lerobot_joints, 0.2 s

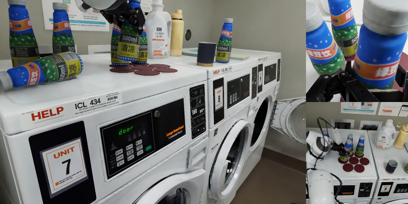R joints 18 28 -13 -66 -48 99 -89, 745 -82 139, 22 -78 -59, -97 -23 -6, 63. Camera 202 432 145, 61 -72 -33, -75 -66 5
{"j1.pos": 18.5, "j2.pos": 28.3, "j3.pos": -12.8, "j4.pos": -65.6, "j5.pos": -48.3, "j6.pos": 99.5, "j7.pos": -89.1, "grip.pos": 75}

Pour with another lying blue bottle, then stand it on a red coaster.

{"j1.pos": 20.2, "j2.pos": 37.9, "j3.pos": -14.0, "j4.pos": -53.8, "j5.pos": -51.8, "j6.pos": 94.4, "j7.pos": -91.8, "grip.pos": 27}
